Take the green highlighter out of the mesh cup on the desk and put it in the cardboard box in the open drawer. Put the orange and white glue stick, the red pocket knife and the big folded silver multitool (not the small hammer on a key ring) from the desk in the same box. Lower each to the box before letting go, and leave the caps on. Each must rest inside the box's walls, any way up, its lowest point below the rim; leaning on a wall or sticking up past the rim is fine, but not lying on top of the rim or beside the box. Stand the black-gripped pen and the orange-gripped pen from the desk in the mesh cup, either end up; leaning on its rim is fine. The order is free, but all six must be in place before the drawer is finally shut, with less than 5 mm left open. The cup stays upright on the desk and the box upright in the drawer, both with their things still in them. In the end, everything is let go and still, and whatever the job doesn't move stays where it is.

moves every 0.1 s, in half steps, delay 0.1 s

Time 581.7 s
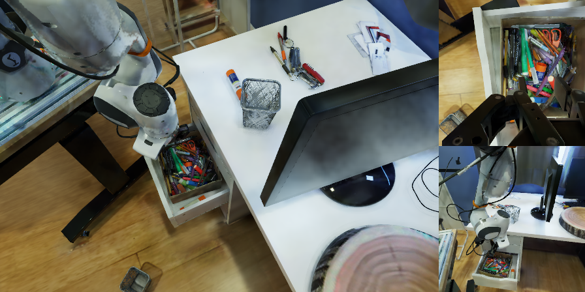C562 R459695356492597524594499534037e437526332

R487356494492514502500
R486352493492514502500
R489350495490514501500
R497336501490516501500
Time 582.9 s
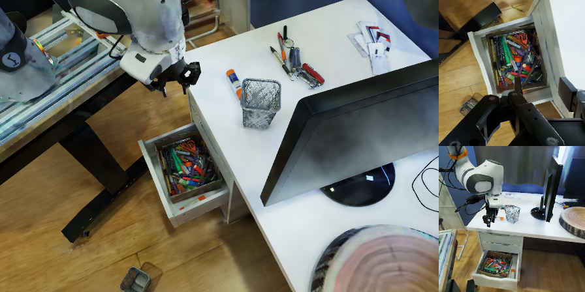C562 R471644365497599516598500518046e407486357

R588488541491512499500
R576494533494510498500
R580502535496510499500
R583508537496510499500
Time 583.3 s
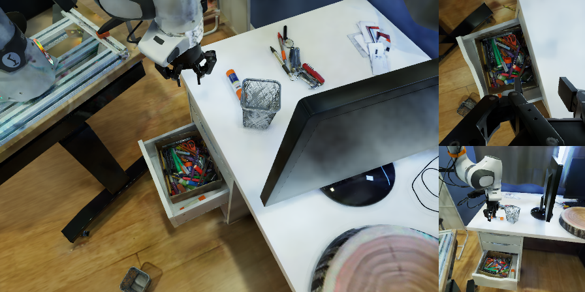C562 R480642371498599514599500514046e410487359

R594510542494512501500
R581510536496510499500
R585510539496510499500
R587510538493510500500
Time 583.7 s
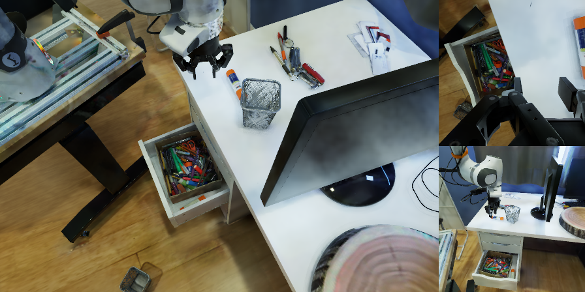C562 R490643377499599513599500511046e416490360

R596510543493512500500
R581510536493510500500
R585510539493510500500
R587512538493510500500
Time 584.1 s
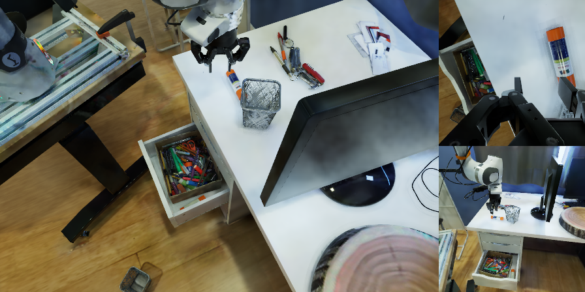C562 R500643383499599512600500508046e422494361

R597512542491510499500
R582510535494510498500
R586512537492510497500
R589512539491510499500
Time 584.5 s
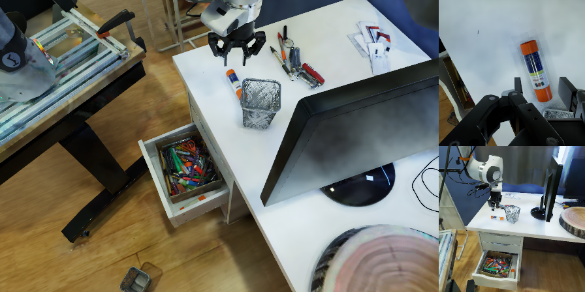C562 R509644389499599510600501505046e428498363

R599512543491510499500
R584510536491510499500
R586512537491510499509
R590514537491510499509
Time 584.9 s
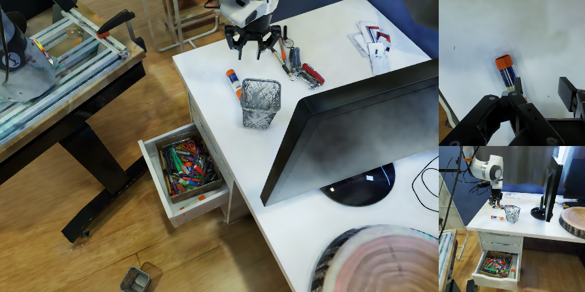C562 R519644395499600509600501502046e433503366

R599512543489510498507
R584512536492510497500
R587512538489510498500
R591514540489510498500
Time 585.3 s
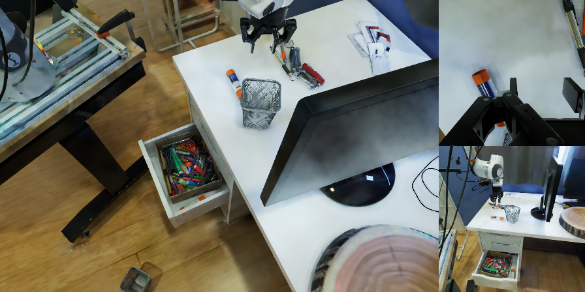C562 R529645402499600508600502498055e439509370

R602512545489512498500
R586512537491510496500
R589514539491510496500
R587514535489510498500
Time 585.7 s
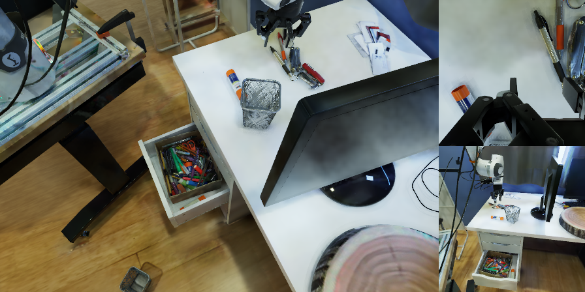C562 R539646408498600506600502495055e444516374

R587512535489510498500
R584512533489510495500
R569512526489508495500
R561512520489508495500
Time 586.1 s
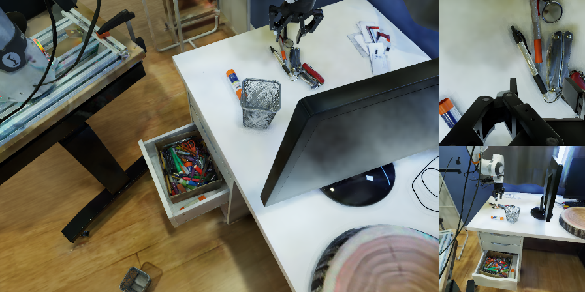C562 R548646413498600505600503493055e449524377

R554510516491508496500
R548508515491506496500
R544506512491506496500
R540506512491506496500
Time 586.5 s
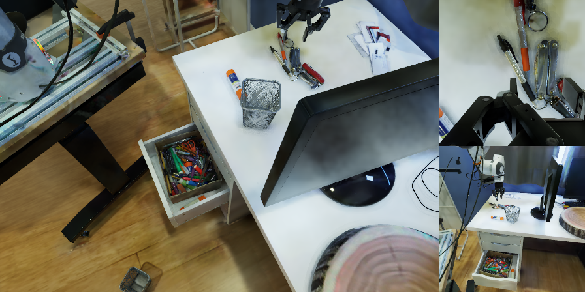C562 R553647415498600504600503491055e451530380

R538506511491506496500
R537506512492506495500
R534506510492506495500
R529504507492506495500
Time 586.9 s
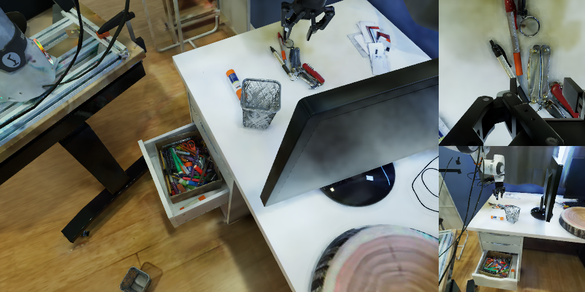C562 R556647417497600504600503491055e452534381

R524504504491506496500
R519502500491506496500
R516502501491504496500
R516502501492504495500
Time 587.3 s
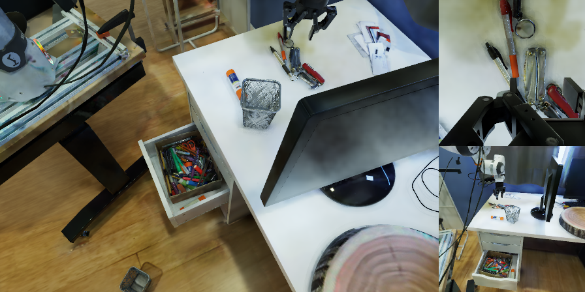C562 R557648418497600504599503490055e453536382

R515502503492504495500
R512502503493504496500
R508502503495502497500
R506502499
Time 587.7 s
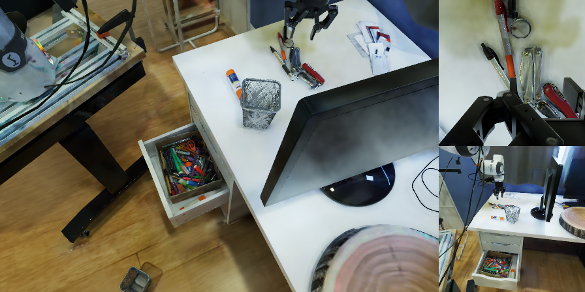C562 R558648418499600501599501489055e453536383

R502502497
R502500497
hold
hold
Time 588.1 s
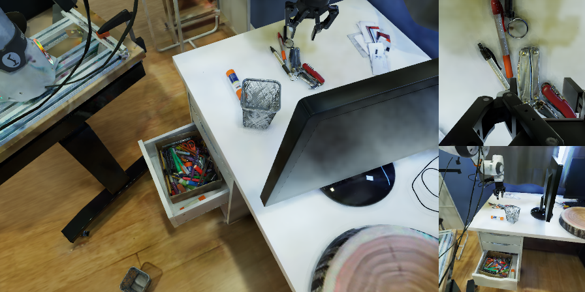C562 R559648418500600500599500488055e453537384

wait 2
R498520496500496500492
R497540493500490500492
R498558492500488500494
R501566491503488499500
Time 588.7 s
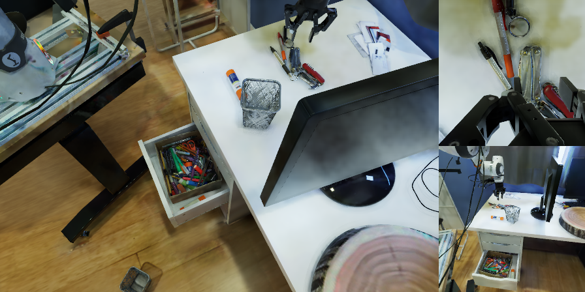C562 R559649417499600499599501489047e453538384

R509554494504490498500
R512546496502492497500
R513538499503494495500
R513532502503494495500
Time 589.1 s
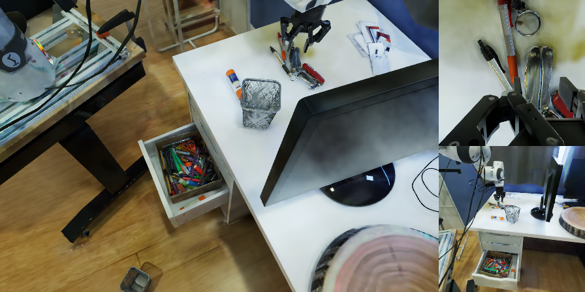C562 R557659416498600499600502492047e454543384

R513524502503494495500
R512520500503494495500
R510518499503494495500
R509514501502494497500
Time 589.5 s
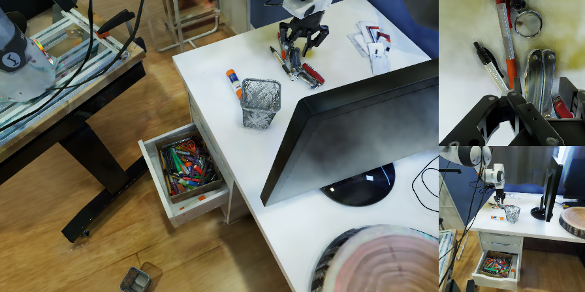C562 R558663416498600499600502492047e455546384

R507516500502496497500
R507516500502496497500
R507514500502496497500
R507514500503496495500
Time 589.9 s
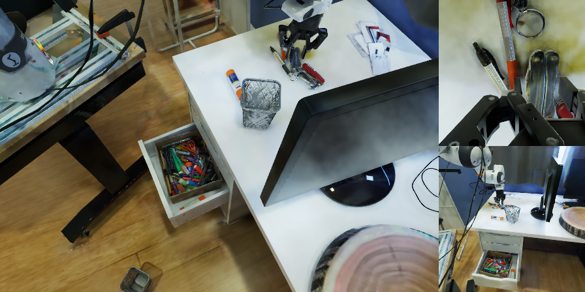C562 R557664416497600499600502492047e455547384

R509510501502496494500
R509508501502494494500
R507504500502494497500
R506504502502496497500
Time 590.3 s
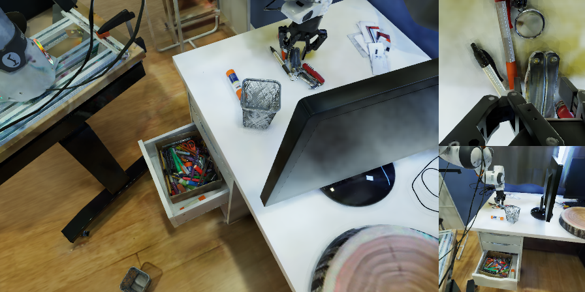C562 R557665416498600499600502492047e455548384

R506504502
R506504502
R504506501502496497460
R503506499501496498460
